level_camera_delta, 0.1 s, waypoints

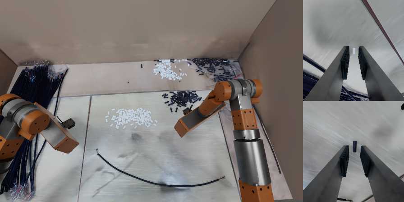R 184 598 178, 1 100 0, 83 0 55, 20. L -275 597 131, 0 100 -1, 75 0 -66, 16. Camera 615, 5 90 43, 100 -5 0

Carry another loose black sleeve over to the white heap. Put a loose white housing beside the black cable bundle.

R500488506500500500501 L506488501500501500499
